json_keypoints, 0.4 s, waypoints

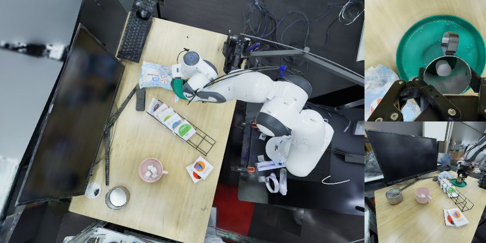R 537 -313 73, 0 -1 -100, -81 58 0, 70. Camera 526 93 1406, 1 -13 -99, -99 -12 0
{"arm": {"points": [537.1, -312.1, 192.9, 573.7, -339.1, 73.1, 500.5, -286.8, 72.7]}}

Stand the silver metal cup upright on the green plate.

{"arm": {"points": [534.8, -310.7, 191.4, 579.0, -342.2, 71.5, 491.1, -279.2, 71.3]}}
